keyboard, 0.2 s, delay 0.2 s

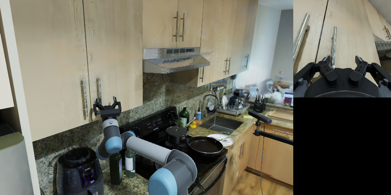R -220 296 1030, -25 -57 78, 95 -1 30, 78. Camera 1011, 0 27 96, 100 0 0

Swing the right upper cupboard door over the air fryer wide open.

> d9 s4 e4
